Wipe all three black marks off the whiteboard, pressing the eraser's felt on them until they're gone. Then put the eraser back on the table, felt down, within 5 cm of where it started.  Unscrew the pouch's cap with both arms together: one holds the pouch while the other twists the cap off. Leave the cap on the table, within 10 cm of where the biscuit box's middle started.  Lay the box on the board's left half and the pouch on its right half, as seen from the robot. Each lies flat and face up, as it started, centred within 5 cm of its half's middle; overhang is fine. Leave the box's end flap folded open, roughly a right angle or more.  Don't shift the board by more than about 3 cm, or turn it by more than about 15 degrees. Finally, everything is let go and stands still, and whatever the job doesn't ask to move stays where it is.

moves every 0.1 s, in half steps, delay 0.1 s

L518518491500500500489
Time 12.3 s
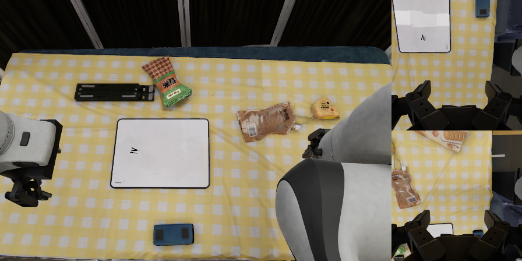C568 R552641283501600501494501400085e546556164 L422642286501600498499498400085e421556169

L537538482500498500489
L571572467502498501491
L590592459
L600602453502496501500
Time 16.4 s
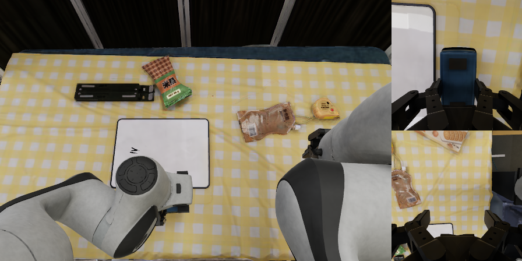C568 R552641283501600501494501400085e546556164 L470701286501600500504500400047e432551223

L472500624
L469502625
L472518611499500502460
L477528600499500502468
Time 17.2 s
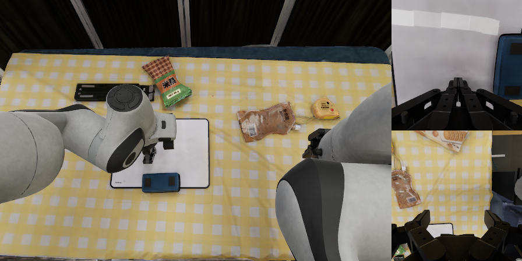C568 R552641283501600501494501400085e546556164 L462704316500600500504500400002e427561248

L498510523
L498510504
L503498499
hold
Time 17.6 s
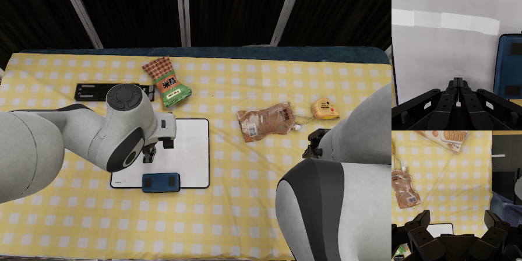C568 R552641283501600501494501400085e546556164 L462705319500600500504500400002e427561248

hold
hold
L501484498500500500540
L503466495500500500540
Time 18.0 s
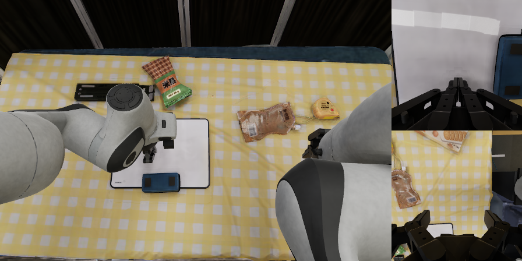C568 R552641283501600501494501400085e546556164 L462705319500600500505500400003e427560247

L511470463500498500540
L518486435500496500540
L526504404500494500540
L529500397501494498540
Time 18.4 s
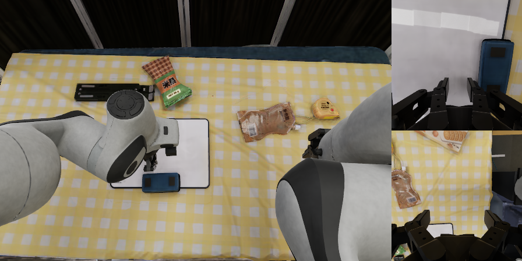C568 R552641283501600501494501400085e546556164 L464701310500600500507500400035e429556239

L524496416500496500535
L518496440501496498526
L508500479500498500518
L503500495500500500509
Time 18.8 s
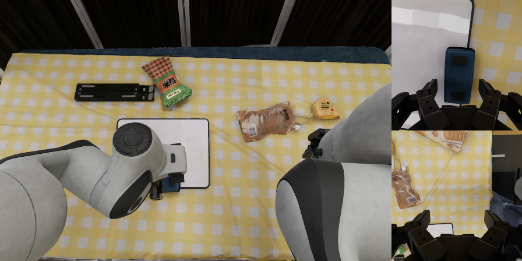C568 R552641283501600501494501400085e546556164 L468701295500600500510500400074e431553230

hold
hold
hold
hold
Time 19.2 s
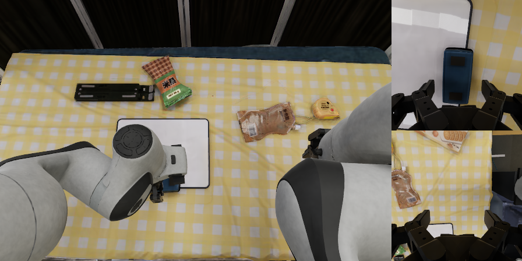C568 R552641283501600501494501400085e546556164 L468701295500600501510501400074e431553231

L498522504500506500500
L497544505500512500500
L497552505501508498500
L500542504
L501516503
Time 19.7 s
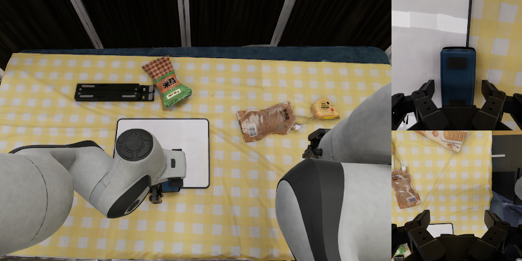C568 R552641283501600501494501400085e546556164 L467710296500600500504500400074e431556239

L504504500
hold
hold
hold
L500498500500500500460
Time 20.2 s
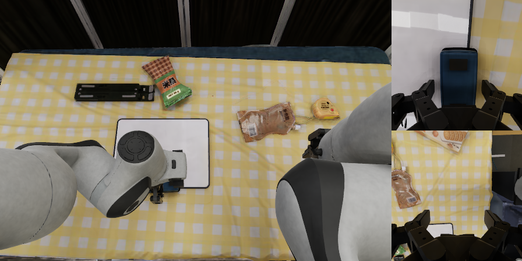C568 R552641283501600501494501400085e546556164 L468710296500600501504501400074e431557241

L500498500500500500460
L500498500500500500460
L500498500500500500460
L500498500500500500460
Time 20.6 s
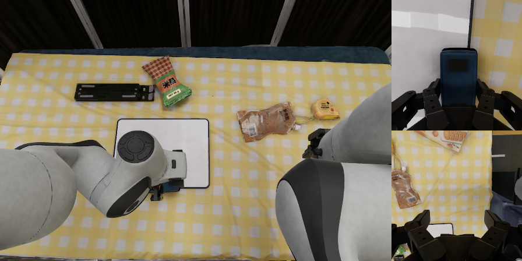C568 R552641283501600501494501400085e546556164 L468710296500600501504501400050e431557240

L500498500500500500460
L497478510500500500460
L495458520500500500460
L485460555500500500460
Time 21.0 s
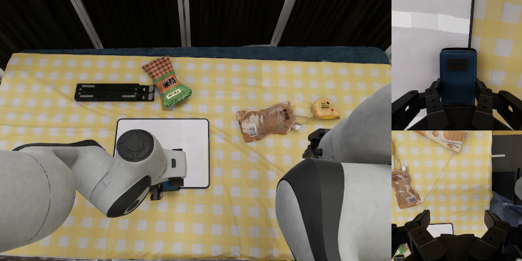C568 R552641283501600501494501400085e546556164 L468708297500600501505501400048e431557240

L476478582
L473506598
L473518598
L486526571
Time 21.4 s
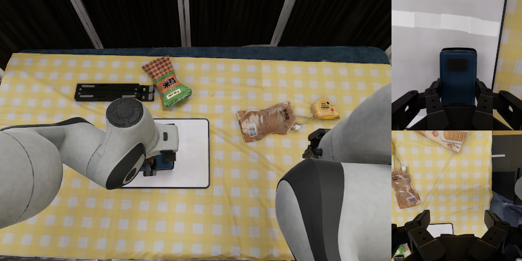C568 R552641283501600501494501400085e546556164 L463704313501600501505501400048e428558242

L491528551
L496518522
L497506510
hold
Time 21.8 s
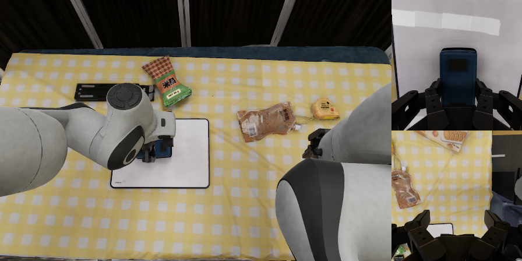C568 R552641283501600501494501400085e546556164 L461708321501600500504500400048e427562251

hold
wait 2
L493508501
L485516499
L467518500
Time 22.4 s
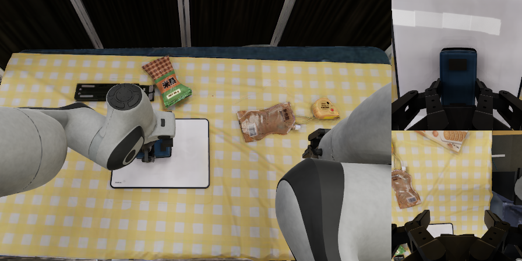C568 R552641283501600501494501400085e546556164 L460709321500600501505501400048e427563251

L456512503
L437504503
L423504499
L464504496
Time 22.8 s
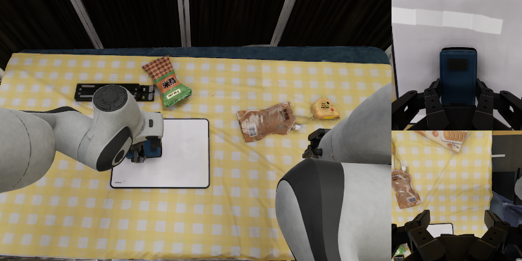C568 R552641283501600501494501400085e546556164 L449710322500600501505501400050e425563251

L511504496
L559502497
L576502499
L566492501
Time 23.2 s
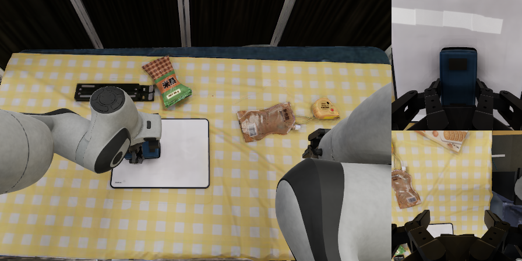C568 R552641283501600501494501400085e546556164 L456710321500600501504501400049e425562251

L552484503
L521486503
L506494501
hold
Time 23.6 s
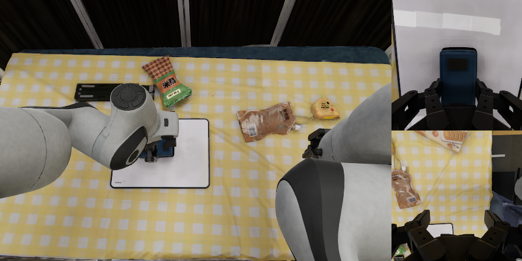C568 R552641283501600501494501400085e546556164 L463708322500600501504501400049e428562250

hold
hold
hold
L506488478
L513474455
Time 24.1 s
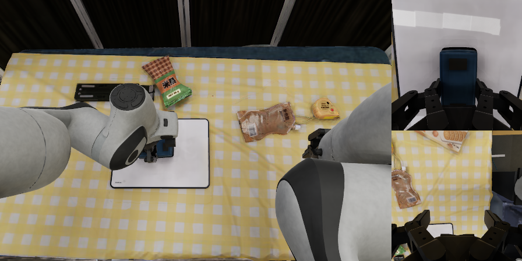C568 R552641283501600501494501400085e546556164 L463708321500600501505501400049e428562249

L522462408
L526462381
L531478360
L535490357
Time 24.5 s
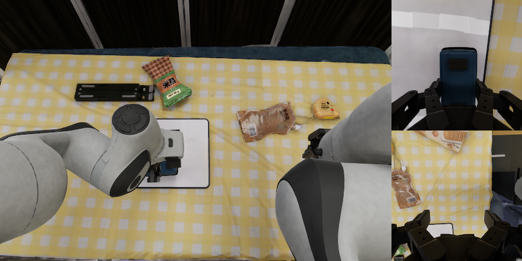C568 R552641283501600501494501400085e546556164 L468701299500600500504500400049e431554233

L536496355
L536496355
L532502369
L530510381500500500490
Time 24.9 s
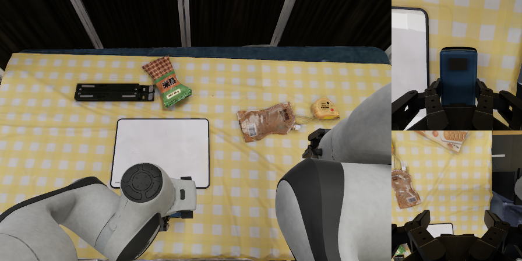C568 R552641283501600501494501400085e546556164 L476701270500600501504501400049e435550218

L519534427
L510550465
L500548496
L499536502
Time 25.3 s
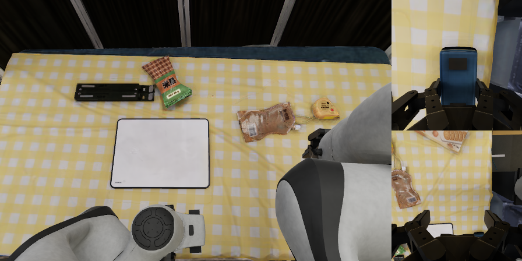C568 R552641283501600501494501400085e546556164 L478708259500600500504500400049e437551217

L499510506
hold
hold
hold
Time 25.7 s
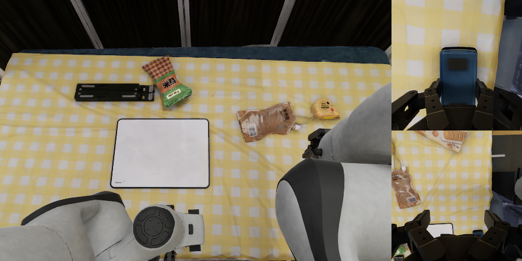C568 R552641283501600501494501400085e546556164 L478711259500600500504500400049e436552226

hold
L501498498500500500523
L500498500500500500523
R520518505500490500500 L500498500500500500523
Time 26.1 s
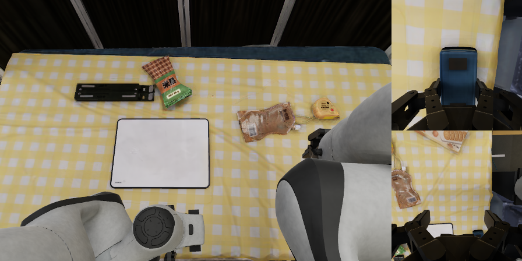C568 R552641283501600501494501400085e546556165 L478711259500600500504500400051e437552226

R538534509500478500500 L497500501499500502519
R575566520500462500500 L500472500499500502510
R594582527500450500500 L502446501
R607594531500444500500 L494406513503498495500e481478316
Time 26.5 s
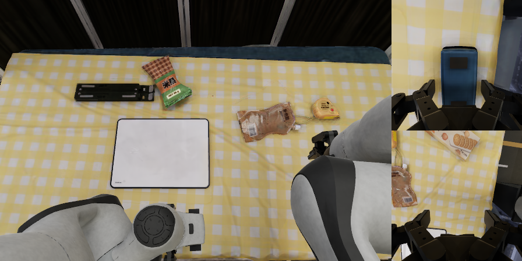C568 R561650285501600501515501401085e548554171 L478709260500600500504500400072e436552220

R607596531500442500500 L486382520502496487500e454488299
R606594533500442500500 L472382558504492469500e435498347
R606592533500442500500 L460400585505492456500
R603590534500444500500 L442440603505490456500
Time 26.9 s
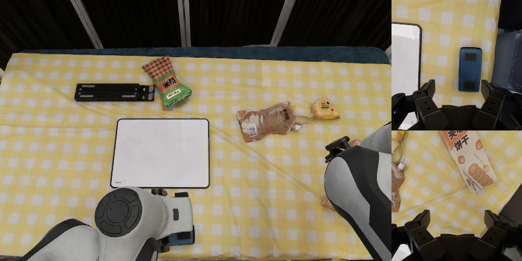C568 R583670291500600501555501416085e554549191 L475687269513599504509503400072e428550190

R598590531500446500500 L449442606506490454500
R588588529500456500500 L460428607508488451500
R580586527500464500500 L455430603508488451500
R557568520501476503500 L452432606507490452500
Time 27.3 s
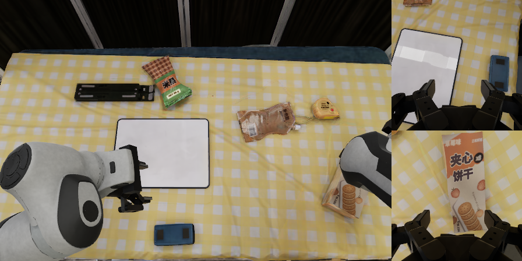C568 R605690297501600500583500444085e557552219 L462672293547587514521504402072e419549194

R539552516501486503500 L454432611509490453500
R516522508502494501500 L454434611508490455500
R505506504 L454436606508490455500
L464452580506492465500
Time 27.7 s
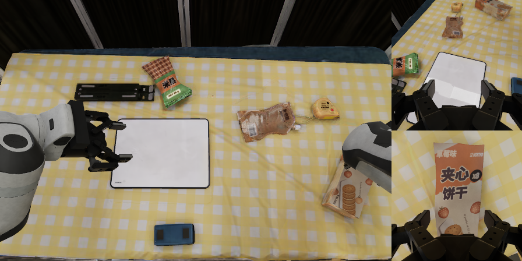C568 R610697298500600501586500449085e558555231 L453659312569569522529502404072e416548202

L473466560506494474500
L494488526503498488500
L499496511
hold
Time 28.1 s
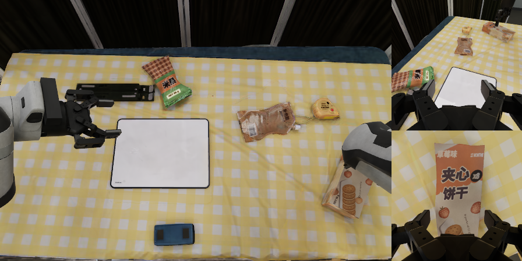C568 R610697299500600501586501449085e558555231 L448653322578557527532500405072e416549211

hold
hold
R500518500
R502538501
R504558502
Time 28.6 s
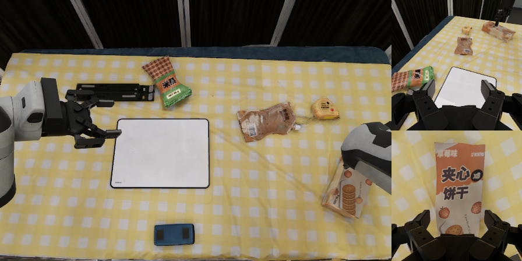C568 R610699298500600501586501449085e558556233 L448654322578557527532500405072e416549211

R505560503
R503544504
R501532503
R501514503
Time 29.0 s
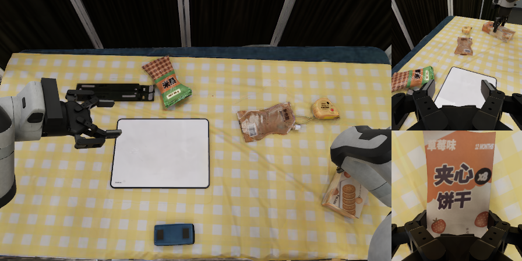C568 R610710298500600501586500449085e559561242 L448654322578557527532500405072e416549211

R501506503
hold
hold
hold
R502500501500500500460 L500500500500500500460
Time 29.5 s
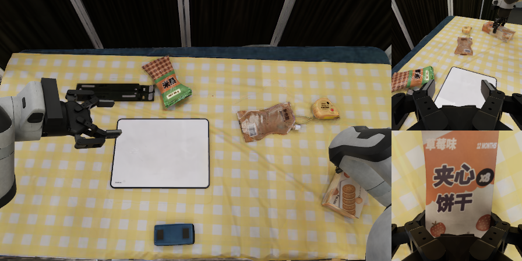C568 R610710298500600501586500449085e559561243 L448654323578557527532500405072e416549211

R502500501500500500460 L500500500500500500460
R500500500500500500460 L500500500500500500460
R500502500498500499460 L500500500500500500460
R500478500498500499460 L500500500500500500460
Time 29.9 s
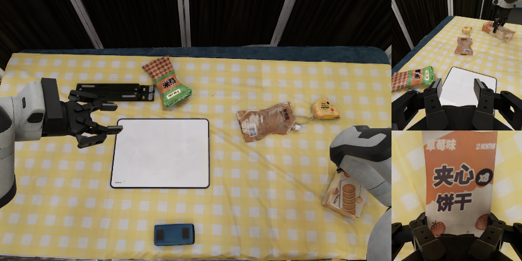C568 R610710299500600501586501449076e559560241 L448654323578557527532500405041e416549211

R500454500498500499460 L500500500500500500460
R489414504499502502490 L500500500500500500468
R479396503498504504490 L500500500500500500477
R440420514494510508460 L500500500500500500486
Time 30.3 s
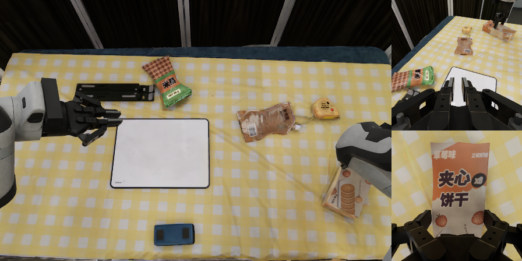C568 R609699300499600501586501448076e557557235 L448654323578557527532500405009e416549211

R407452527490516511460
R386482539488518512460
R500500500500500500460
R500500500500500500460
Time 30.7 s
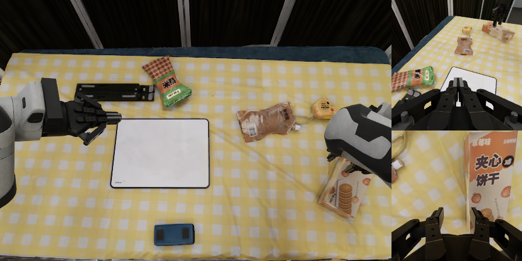C568 R591690306493600496582503442036e555553227 L448654323578557527532500405001e416549211

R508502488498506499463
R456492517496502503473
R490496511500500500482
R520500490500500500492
